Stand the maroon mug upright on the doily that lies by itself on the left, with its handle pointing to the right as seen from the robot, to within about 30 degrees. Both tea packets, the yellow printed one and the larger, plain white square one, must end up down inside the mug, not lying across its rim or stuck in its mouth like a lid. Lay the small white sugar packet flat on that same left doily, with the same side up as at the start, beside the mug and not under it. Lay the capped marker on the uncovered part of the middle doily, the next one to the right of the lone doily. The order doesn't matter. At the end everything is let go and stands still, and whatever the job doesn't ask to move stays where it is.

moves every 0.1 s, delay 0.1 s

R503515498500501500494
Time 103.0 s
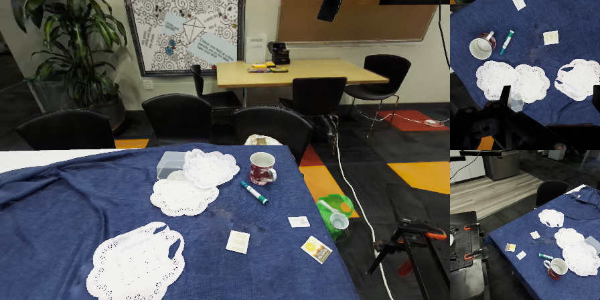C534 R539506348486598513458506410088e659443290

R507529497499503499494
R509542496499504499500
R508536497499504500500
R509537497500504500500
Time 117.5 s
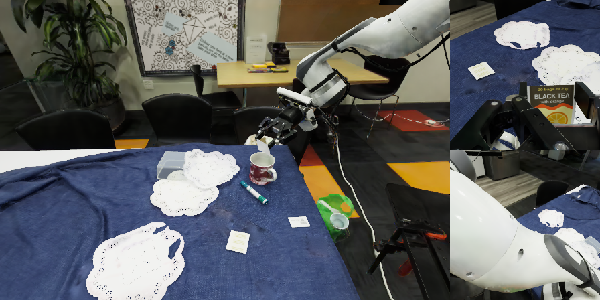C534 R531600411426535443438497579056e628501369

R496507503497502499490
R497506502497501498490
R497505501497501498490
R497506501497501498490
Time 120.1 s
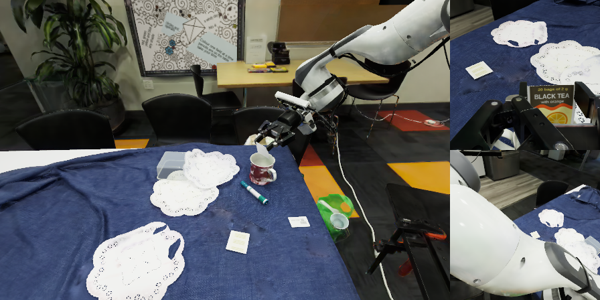C534 R530604412425535443440502580056e627505370

R498545504
R497540506
R496535507
R496525506
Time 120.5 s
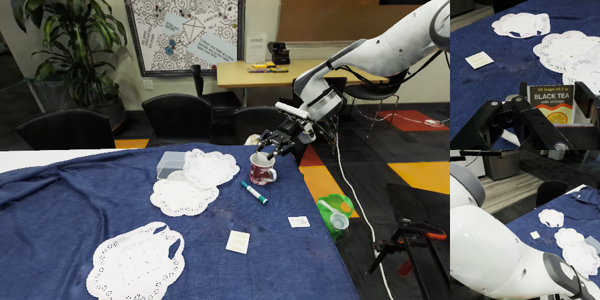C534 R531614411425534443440502580056e627511371

R496516506
R497511505502500501514
R497508505502500501505
R498508504502500501505
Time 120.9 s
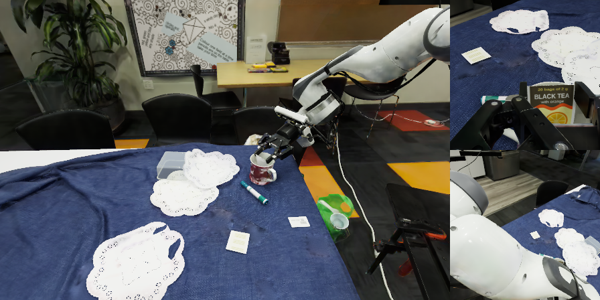C534 R531617412425534443440502580059e626515371

R498509503
R499509502
R499508501
R499505501
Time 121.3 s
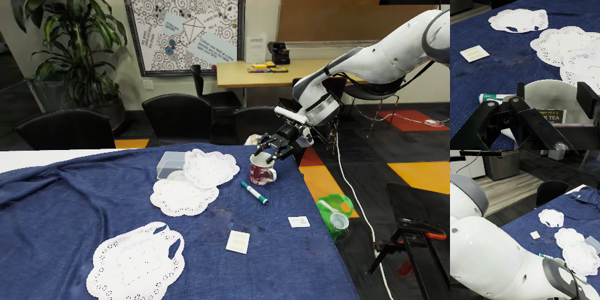C534 R531618412425534443440500580061e626516371

R499502501
hold
hold
hold
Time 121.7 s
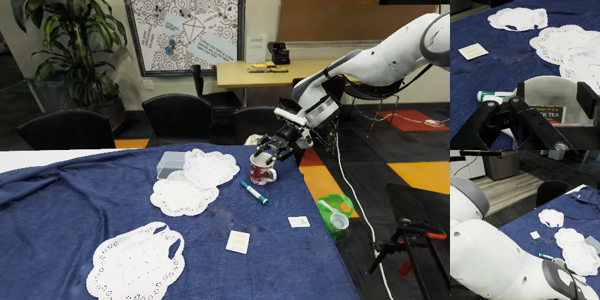C534 R530619413425534444440500580061e626518372

R501490497502501497500
R503481495503503494500
R509478484506505489500
R516475472508507485500
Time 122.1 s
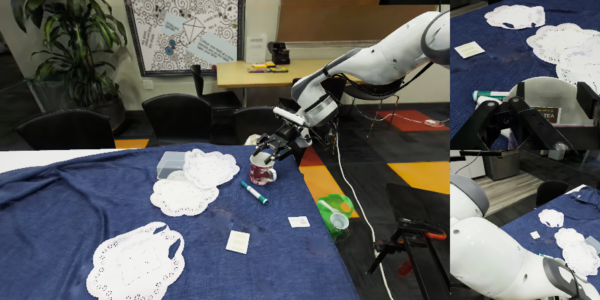C534 R529619414424537446441499581061e626515371

R523478459510509481510
R529480449511511479510
R534486443511512478507
R538490441511512478500
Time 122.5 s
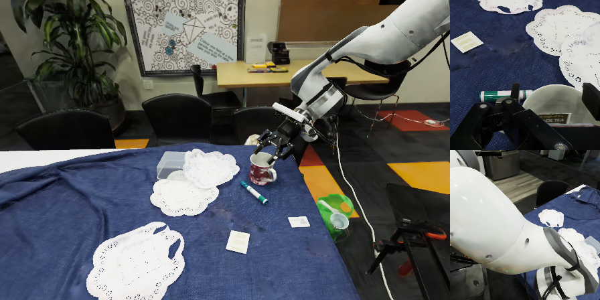C534 R530616408428553456447499585071e624496366

R541495442510512477500
R542498444510512477500
R542502446509513477500
R541505448509514476500
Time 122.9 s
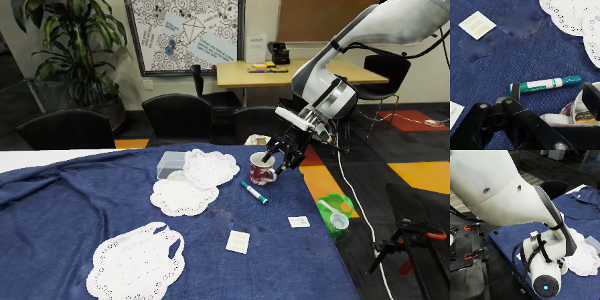C534 R537617395437572470455499590071e621479355

R539509450508514476500
R537511452507514476500
R536514454507515476500
R535517457507515476500
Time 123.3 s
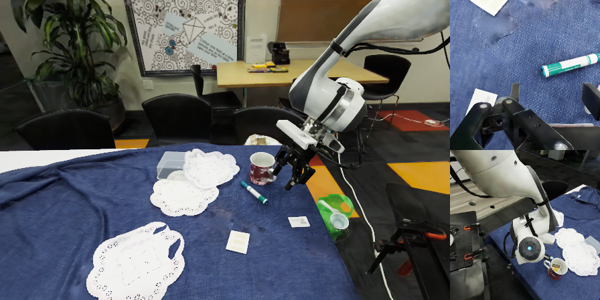C534 R543622382453587483465499594071e614471345

R535520460506515476500
R536521463506515476500
R535523469505514476500
R532523475505512478500
